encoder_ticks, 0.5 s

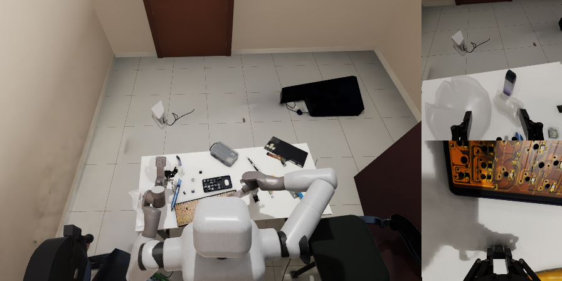R joints 90 45 -124 -116 8 59 55, 309 -229 14, 5 -24 -97, 98 21 0, 17. L joints 7 25 5 -125 -37 57 20, 472 243 131, 82 -10 -57, -12 -99 -1, 70. Camera -116 24 1296, 54 -2 -84, -8 -100 -2
3069,2563,634,730,2137,2716,2669,17,2127,2335,2110,620,1630,2701,2275,70

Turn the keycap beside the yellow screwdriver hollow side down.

3079,2704,666,727,2173,2519,2654,9,2127,2335,2110,620,1630,2701,2275,70
